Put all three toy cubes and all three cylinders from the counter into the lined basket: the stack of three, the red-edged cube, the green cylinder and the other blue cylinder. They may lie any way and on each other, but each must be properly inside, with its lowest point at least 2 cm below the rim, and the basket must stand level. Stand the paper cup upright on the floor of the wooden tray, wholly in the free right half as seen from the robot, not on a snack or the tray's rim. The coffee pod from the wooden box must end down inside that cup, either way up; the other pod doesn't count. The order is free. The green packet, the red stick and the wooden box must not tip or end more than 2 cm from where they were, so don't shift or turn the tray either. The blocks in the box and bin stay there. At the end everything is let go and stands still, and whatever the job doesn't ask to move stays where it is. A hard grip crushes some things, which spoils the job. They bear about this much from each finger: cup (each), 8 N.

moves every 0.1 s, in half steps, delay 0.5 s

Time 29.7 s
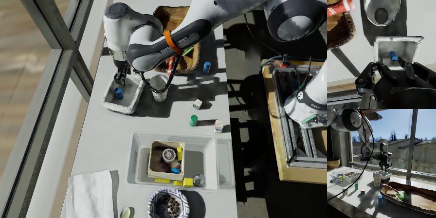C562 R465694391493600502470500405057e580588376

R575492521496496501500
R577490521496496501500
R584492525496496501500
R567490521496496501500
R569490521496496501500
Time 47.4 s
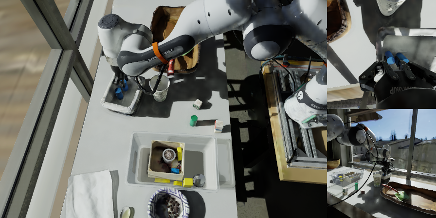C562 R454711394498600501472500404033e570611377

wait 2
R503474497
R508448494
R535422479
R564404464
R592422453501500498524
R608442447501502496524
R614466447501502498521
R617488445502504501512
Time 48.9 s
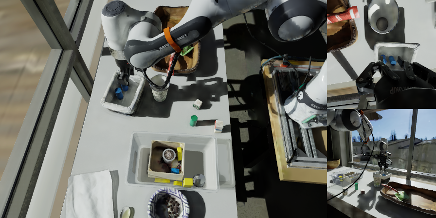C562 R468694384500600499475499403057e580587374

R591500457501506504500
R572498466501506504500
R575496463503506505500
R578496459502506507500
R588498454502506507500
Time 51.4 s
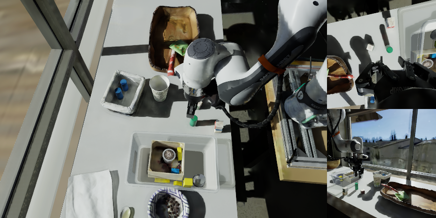C562 R529697352504600500475501403057e616556363

R505514491500504506500
R500510492500504506500
R498508493500504506500
R493506494500504506500
R493504494500504506500
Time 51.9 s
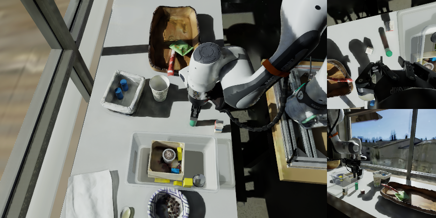C562 R532700351503600500474501403057e616555362

R493504494500504506500
R493504494500504506500
R495504495500504506500
R498504499
R499504502
R498502506
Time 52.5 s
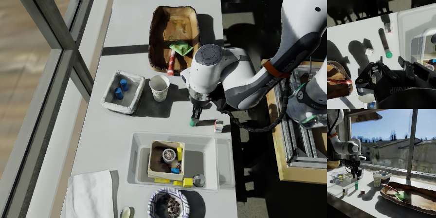C562 R533701350503600500474501403057e616555362

R498500506
R496500505
R498500501
hold
hold
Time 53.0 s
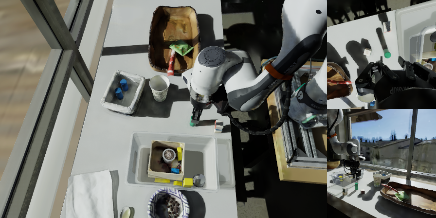C562 R532701349500600500472500404057e616555362

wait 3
R498520501
R498536501
R498548501
R498544499
R498540499
R496532499
R494528498
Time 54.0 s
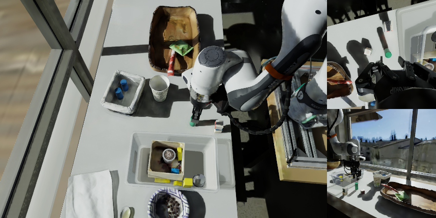C562 R532703350500600500472500404057e614556362

R494524498
R494524500
R492522500
R492522500
R492516500
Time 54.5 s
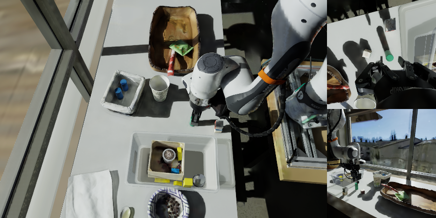C562 R533709350500600500472500404057e610558362

R492512500
R492506500
R492504500
R494502498500500500460
R494502498500500500460
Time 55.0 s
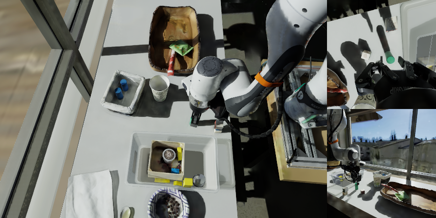C562 R533713350500600500473500404057e607560362

R494502498500500500460
R496502499500500500460
R498502499500500500464
R500502500501500498471
R502502501501500498471
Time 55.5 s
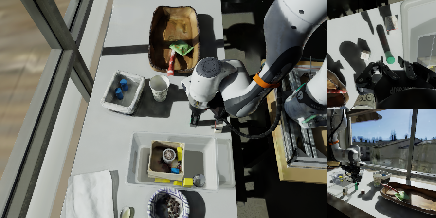C562 R532713350500600500473500404045e606560362

R502502501501500498471
hold
hold
hold
hold
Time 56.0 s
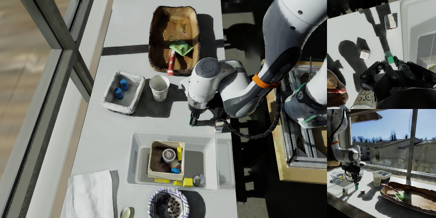C562 R531714350500600500473500404029e606561362

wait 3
R504502501
R504502501
R504502501
R504502501
R504502501
R504502501
R504502501
R497474503
R493448504
R459418512
R426390519498500506490
R404390523498500508490
R398406524495498509490
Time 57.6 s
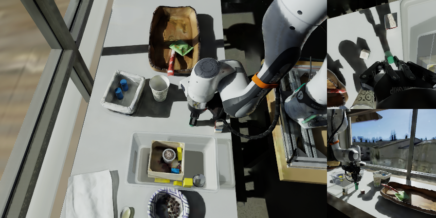C562 R531713350501600501472501404029e607560362

R400428522496498507490
R427452515494496507490
R424466512495496505490
R417472514493496504490
R402470516493496504490
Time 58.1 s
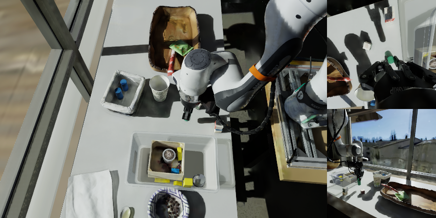C562 R521701353501600503471503404029e608559362

R418474512493496504490
R413472513493496504490
R409472512493494504490
R399466513492494506490
R416470510492496506490
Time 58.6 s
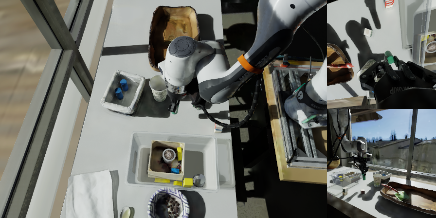C562 R508696357498600503470503404029e605561363

R412470511492496506490
R408470510493496504490
R397466513492494506490
R414468509492494506490
R410470510492494506490
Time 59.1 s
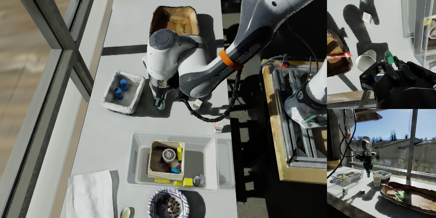C562 R493693361497600503470502405029e598567364

R408468512492494506490
R397464513492494506490
R412468509492496506490
R408476512492496506490
R401482512492494506490
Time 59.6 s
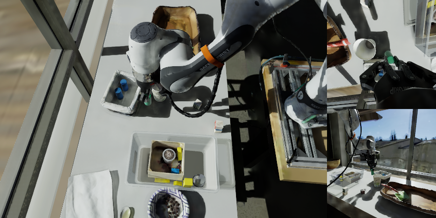C562 R480690365495600504470502405029e591573365

R390484515492494508490
R410486510490494506490
R414508509490494506490
R419528509490494506490
R414544509490494508490
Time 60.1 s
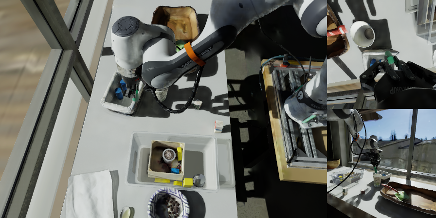C562 R468688368494600505470503405029e584580366

R426556506490494508490
R441556504490494506490
R454546502490494506490
R461526499490494506490
R467512499490494508490
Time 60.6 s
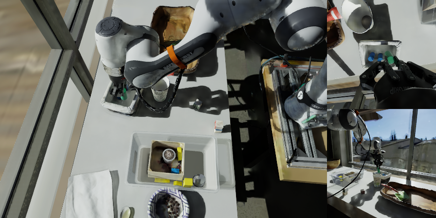C562 R455695371493600505470502405029e576594367

R471504498490496508490
R474498497490496508490
R476492497492496508490
R476492497492496508490
R476492497491496510490
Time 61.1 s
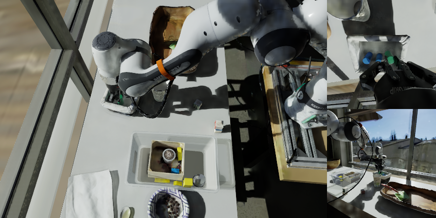C562 R451707372494600505471503404029e571605367

R474494497491496510490
R474496497491496510490
R473492499491496510490
R474492497491496510490
R476492497491496510490
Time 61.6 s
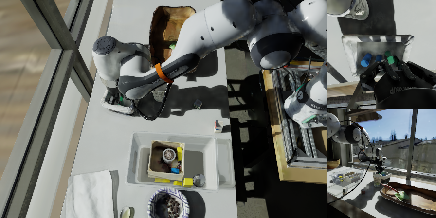C562 R451710372495600504471503404029e570608367

R476492497491496510490
R476492497491496510490
R476492497491496510490
R480492499492496508490
R485494500495496505490
R492494500
R494494498
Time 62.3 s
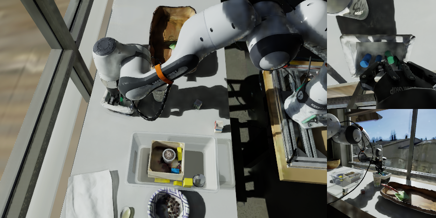C562 R450711371493600503471501404029e570609367

R499494498
R499494496
R501494496
R503496497
R504498499
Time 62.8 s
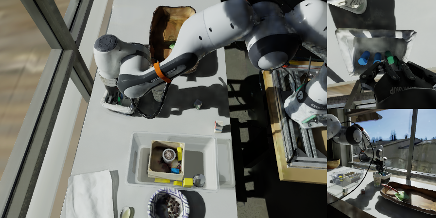C562 R448711372490600501473498404029e569610368

R506498502
R506498502
R506498502
R506498502
R504498499
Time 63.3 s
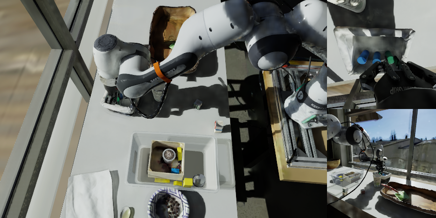C562 R447710371490599500473497404029e569610368

R504498499
R504498499
R504498501
R504498501
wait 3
R501498502500500500514
R501498502500500500505
R501498502500500500505
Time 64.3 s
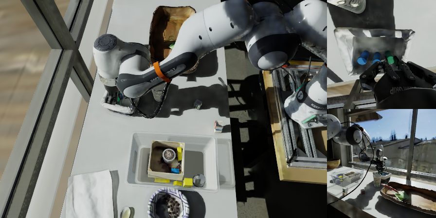C562 R448710371490600500473497404029e569610368

hold
hold
hold
hold
hold
hold
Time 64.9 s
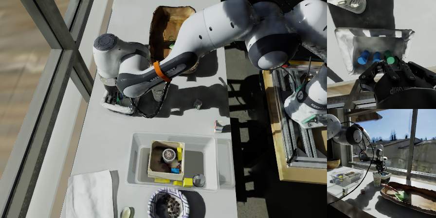C562 R448710371490600500473497404033e570608368

hold
R507474498
R514444495
R549418487501500498524
R585402478501498498524
R611422473501496496521
R622448472501496496512
R623474474
R597492481
R592500482501498502500
R590502481
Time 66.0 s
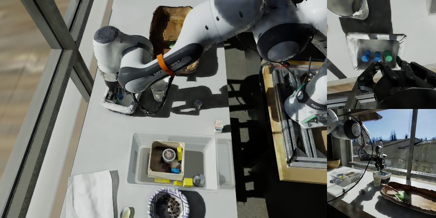C562 R454698369492600500474497403054e574598368

R593502480501498504500
R575498483
R575494483503498505500
R578494482
R584494480503498505500
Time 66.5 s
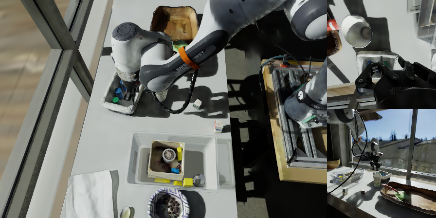C562 R474696364495600499477498403057e585579367

R567494481
R569492482
R571492482502500507500
R578494480501500504500
R563494482
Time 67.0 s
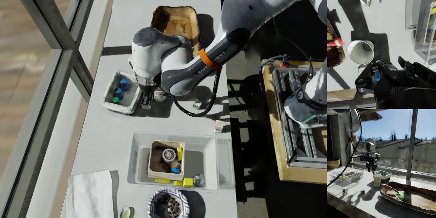C562 R490697361497600499479499402057e594570366

R563492482500502506500
R564492480500502506500
R573494477500502506500
R558492479500502508500
R558490477500504508500
